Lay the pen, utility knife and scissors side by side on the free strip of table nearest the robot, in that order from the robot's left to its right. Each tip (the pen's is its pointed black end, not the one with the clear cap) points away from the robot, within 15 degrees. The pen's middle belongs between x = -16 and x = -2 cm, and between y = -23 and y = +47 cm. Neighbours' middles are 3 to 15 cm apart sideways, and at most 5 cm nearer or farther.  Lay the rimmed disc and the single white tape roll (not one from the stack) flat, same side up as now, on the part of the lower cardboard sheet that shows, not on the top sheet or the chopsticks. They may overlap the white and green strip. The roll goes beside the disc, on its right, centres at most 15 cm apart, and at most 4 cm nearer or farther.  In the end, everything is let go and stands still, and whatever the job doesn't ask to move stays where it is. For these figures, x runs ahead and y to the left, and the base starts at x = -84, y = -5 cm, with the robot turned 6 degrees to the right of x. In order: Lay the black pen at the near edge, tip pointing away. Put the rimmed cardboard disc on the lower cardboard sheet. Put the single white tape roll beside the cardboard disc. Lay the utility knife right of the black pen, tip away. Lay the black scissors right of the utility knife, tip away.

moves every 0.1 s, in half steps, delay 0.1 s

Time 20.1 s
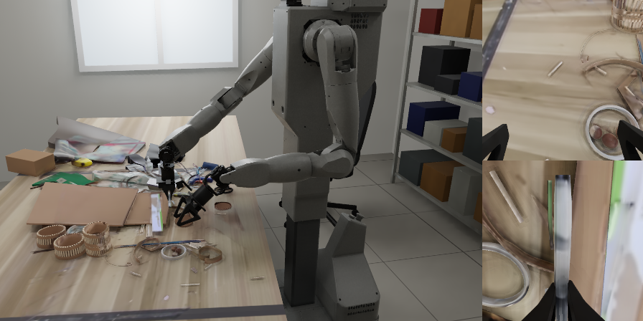C520 R422708695500600500403500474006e488618772 L444682589429563470475517595089e586644638 E500549

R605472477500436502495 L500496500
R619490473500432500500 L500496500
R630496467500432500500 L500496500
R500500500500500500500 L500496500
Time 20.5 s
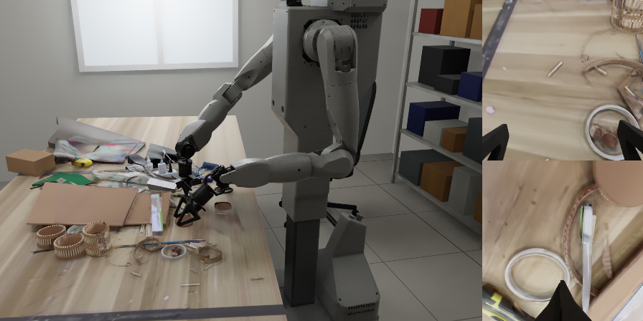C520 R445705689499600500426500432000e488615781 L444682589429563470475517595089e586644638 E500549

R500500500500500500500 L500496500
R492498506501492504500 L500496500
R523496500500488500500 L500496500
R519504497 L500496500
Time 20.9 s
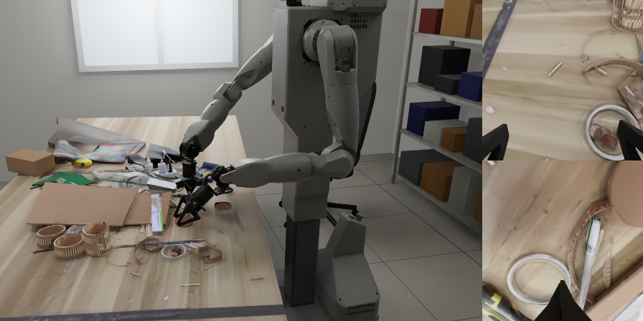C520 R443705690499600501426499433000e488615782 L444682589429563470475517595089e586644638 E500549

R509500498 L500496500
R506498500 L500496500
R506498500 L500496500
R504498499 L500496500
